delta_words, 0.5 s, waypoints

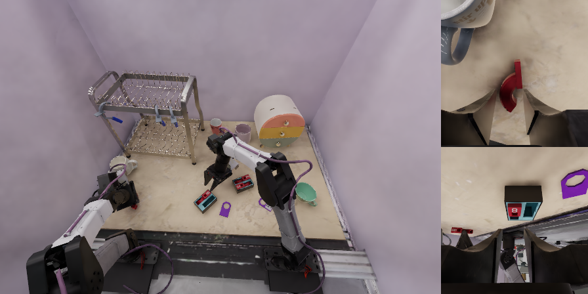R -53 715 357, -24 94 -23, 70 0 -71, 33. L -415 773 309, -17 85 50, 92 -5 39, 40. Camera 801, -1 78 63, 100 1 0

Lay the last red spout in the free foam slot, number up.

R down 1 near 1 cw 1 close 1 L down 9 near 7 tipnear 1 tipleft 1 close 1
